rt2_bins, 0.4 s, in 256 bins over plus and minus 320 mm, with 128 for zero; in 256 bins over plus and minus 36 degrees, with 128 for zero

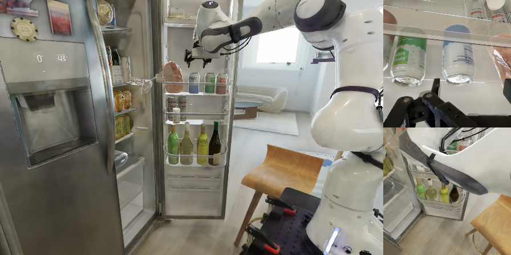R 745 -334 1237, 50 -46 -73, 68 73 1, 79. Camera 62 631 1266, 56 -77 -31, -80 -59 2

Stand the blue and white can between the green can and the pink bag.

0 127 128 128 128 128 128 25
